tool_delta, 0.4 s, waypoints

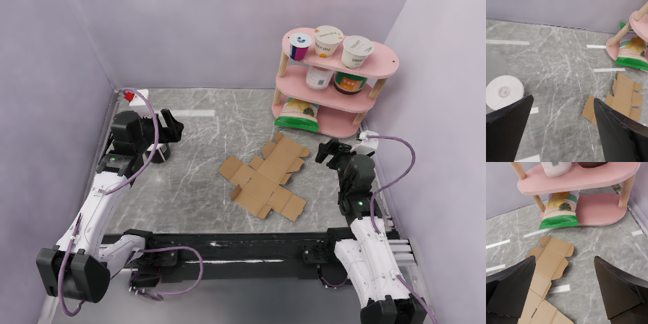R 314 711 475, 7 16 98, 96 24 -11, 87. L -217 665 523, 25 31 92, 94 -28 -17, 87. Camera 949, 2 86 51, 100 -3 0

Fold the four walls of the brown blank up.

L426553498489500516493
